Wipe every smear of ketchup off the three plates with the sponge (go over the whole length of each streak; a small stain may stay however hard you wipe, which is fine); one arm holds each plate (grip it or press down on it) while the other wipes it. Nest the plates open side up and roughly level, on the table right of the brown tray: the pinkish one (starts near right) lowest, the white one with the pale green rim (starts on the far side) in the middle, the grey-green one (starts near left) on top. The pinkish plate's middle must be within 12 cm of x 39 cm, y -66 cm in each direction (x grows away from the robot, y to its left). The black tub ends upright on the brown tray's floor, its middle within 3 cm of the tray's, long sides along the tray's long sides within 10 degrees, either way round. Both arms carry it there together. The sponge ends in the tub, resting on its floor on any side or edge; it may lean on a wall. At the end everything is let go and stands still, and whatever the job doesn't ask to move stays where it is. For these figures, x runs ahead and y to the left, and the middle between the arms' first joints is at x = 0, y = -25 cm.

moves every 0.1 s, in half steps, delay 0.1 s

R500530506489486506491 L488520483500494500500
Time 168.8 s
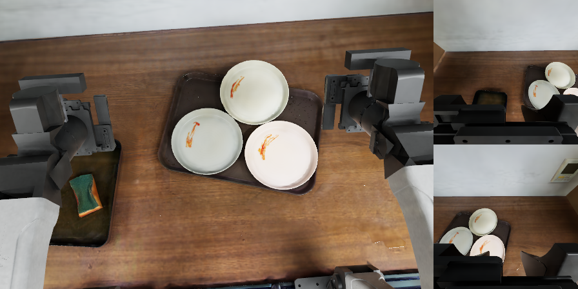C569 R561663331496568573600500506073 L435663320495570571600500507073

R500558513478470511491 L476540466497486499500
R500598521464452518483 L458578436496476499500
R497630524452436522492 L440614410491464497500
R488652521447428525482 L430636399489458497500
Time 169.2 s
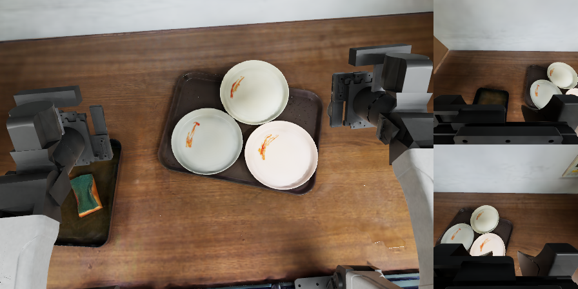C569 R563670334485573567599506516052 L432667314492568573599499512073

R480660510448424527495 L425636398491458497500
R475642500448422529481 L433626414493460498500
R474622490448422529494 L439618427496460499500
R471592482463444522493 L461600462497474499500
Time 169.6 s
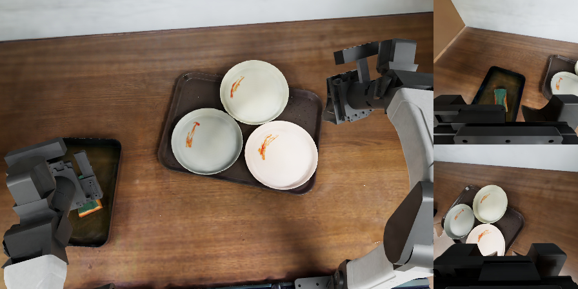C569 R563693341459583538587524543028 L421687297478572566594499533073

R470572472476464516506 L475582487498484501500
R468558460483482512500 L485564507500492500500
R471560467484488509500 L489558512500494500500
R475560466483492507500 L492550502497494499500
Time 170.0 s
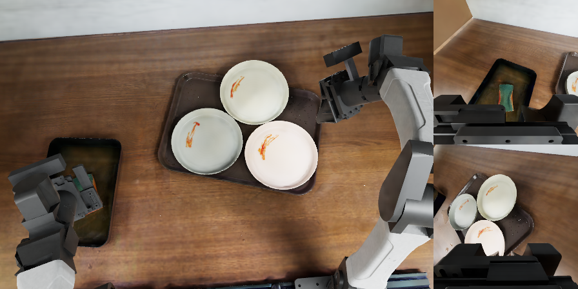C569 R561701343449582525578532554028 L418697295473571565592499539073

R479552473485492505500 L496540495495494497500
R484544476487494504500 L497530490495494497500
R487542479487494504500 L498530488493494498500
R487542479487494504500 L499534484491494497500
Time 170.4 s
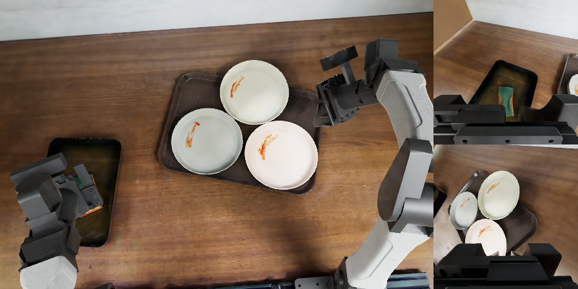C569 R559702342448582523577533554028 L417698297472569566592499539073

R486542477487494504500 L500536481489494497500
R488540476487494504500 L500536481488494495500
R489540478487494504500 L502538480488494495500
R487538479487494504500 L502536480488494495500
R486538477487496504500 L502536480488496495500
R489538478489496504500 L502536480488496495500
R489538478489496504500 L502536480488496495500
R488538476487496504500 L502536480488496495500
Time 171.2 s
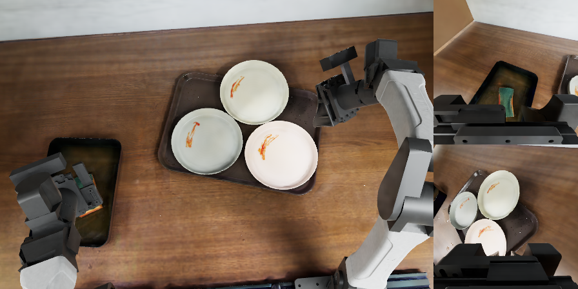C569 R559703342448582523577533555028 L417698297472569567592499540073

R488538475487496504500 L502538480488496495500
R488538475487496504500 L502536480488496495500
R488538475487496504500 L503534482491496497500
R488538475487496504500 L501528485491496497500
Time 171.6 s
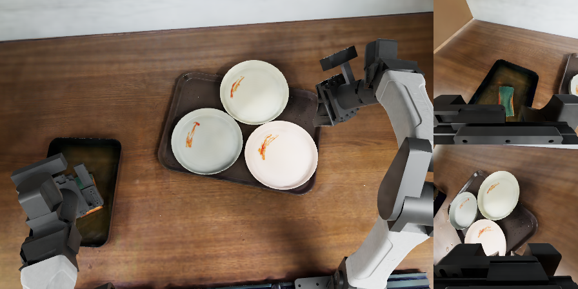C569 R559703342448582523577533555028 L417699297472570566592499540073

R488538475487496504500 L501528485491496497500
R488534476487496504500 L500526485492496496500
R491524486490496503500 L500524485493496498500
R496510493 L500524485493496498500
